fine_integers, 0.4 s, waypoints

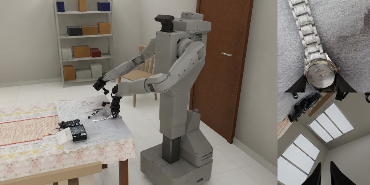R 512 -385 161, 64 77 -1, -56 48 67, 13. L 513 -106 16, 14 -7 -99, -47 -88 0, 40. Base. Camera 1410 1512 879, -54 -77 -34, -82 57 0
51208,-38495,16075,-1145,17254,12328,1312,51342,-10640,1607,30016,-7492,2376,3968,0,0,0

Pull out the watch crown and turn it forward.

56839,-27430,15648,-4788,15903,9024,1294,58307,-8708,11293,28352,-10133,4507,0,0,1,0
